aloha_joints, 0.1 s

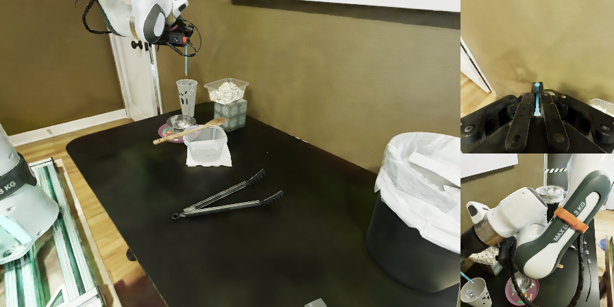R joints 33 32 3 -109 7 200 -9, 680 457 363, 71 48 -52, 56 -83 2, 7. Camera 120 -488 500, 56 61 -56, 76 -65 6
[0.576, 0.554, 0.044, -1.901, 0.125, 3.495, -0.165, 0.08]

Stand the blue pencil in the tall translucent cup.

[0.571, 0.635, 0.052, -1.862, 0.120, 3.535, -0.159, 0.00]
